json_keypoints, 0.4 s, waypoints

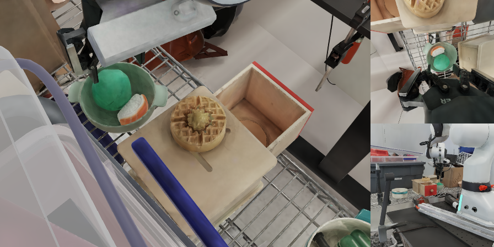R 735 -290 99, 11 -6 -99, 98 -16 12, 71. Camera 877 25 569, -29 -34 -89, -74 67 -1
{"arm": {"points": [721.8, -282.9, 218.2, 690.9, -282.3, 93.7, 780.0, -296.8, 104.7]}}

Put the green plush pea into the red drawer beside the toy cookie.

{"arm": {"points": [732.2, -289.2, 154.1, 703.1, -291.0, 29.1, 793.2, -299.7, 41.6]}}
